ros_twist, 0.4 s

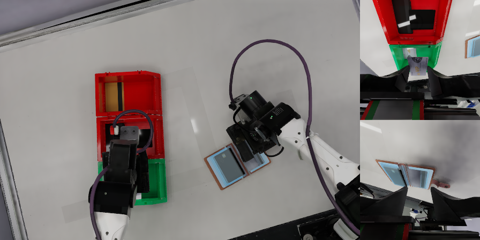R 271 -145 40, -10 19 -98, 22 -95 -20, 68. L 289 200 130, 24 -5 -97, -22 -97 -1, 53. Camera 294 66 1162, 10 -3 -99, -27 -96 0

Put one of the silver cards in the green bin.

right_twist: {linear: {x: 0.000, y: -0.002, z: -0.001}, angular: {x: -0.01, y: 0.00, z: 0.00}}
right_gripper: {position: 0.068}
left_twist: {linear: {x: -0.001, y: -0.002, z: -0.001}, angular: {x: -0.01, y: 0.00, z: 0.00}}
left_gripper: {position: 0.049}
